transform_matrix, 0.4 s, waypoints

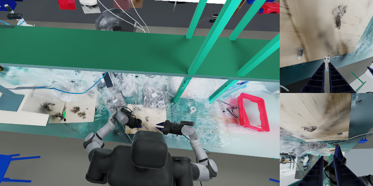R 318 -123 121, 20 73 -66, -98 21 -6, 22. L 311 14 76, 1 -57 -82, 34 -77 54, 11. Camera 7 21 1367, 45 2 -89, 9 -100 2
right matrix: -0.093 -0.976 0.197 0.318 -0.652 0.209 0.729 -0.123 -0.752 -0.061 -0.656 0.121; gripper: 0.022
left matrix: 0.940 0.341 0.010 0.311 0.285 -0.768 -0.573 0.014 -0.188 0.542 -0.819 0.076; gripper: 0.011

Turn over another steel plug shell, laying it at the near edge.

right matrix: -0.309 -0.938 0.157 0.313 -0.748 0.341 0.570 -0.129 -0.588 0.059 -0.807 0.106
left matrix: 0.976 0.205 0.074 0.301 0.217 -0.914 -0.343 0.014 -0.003 0.351 -0.937 0.049; gripper: 0.000
